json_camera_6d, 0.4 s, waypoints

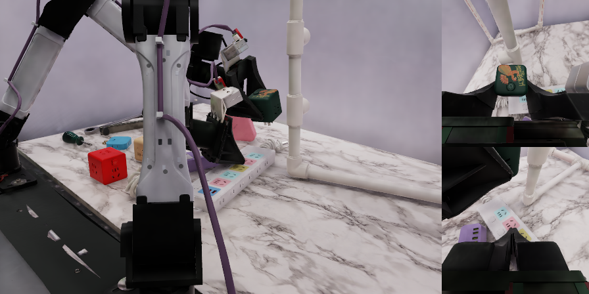R 42 21 874, 88 15 45, 39 30 -87, 0. L 99 -92 888, 85 33 -42, -53 51 -68, 58. Camera 369, 0 -94 -34
{"right": {"position": [0.042, 0.021, 0.874], "rotation": [0.265, -0.942, -0.207, 0.389, 0.301, -0.871], "gripper": 0.000}, "left": {"position": [0.099, -0.092, 0.888], "rotation": [0.010, -0.796, -0.606, -0.531, 0.509, -0.677], "gripper": 0.058}}

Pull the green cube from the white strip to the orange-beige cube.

{"right": {"position": [0.039, 0.051, 0.872], "rotation": [0.289, -0.951, -0.112, 0.420, 0.231, -0.878], "gripper": 0.000}, "left": {"position": [0.092, -0.069, 0.904], "rotation": [0.120, -0.791, -0.600, -0.513, 0.468, -0.720], "gripper": 0.017}}
